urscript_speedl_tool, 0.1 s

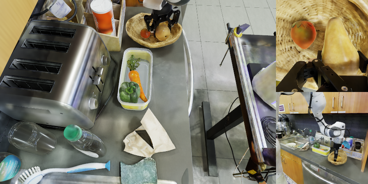R 103 560 576, 11 99 -4, 96 -9 27, 63. Camera 607, 0 89 46, 100 0 0

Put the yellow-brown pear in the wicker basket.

speedl(in_tool([0.003, -0.001, 0.018, 0.00, 0.00, 0.00]), a=5)
rq_move(190)
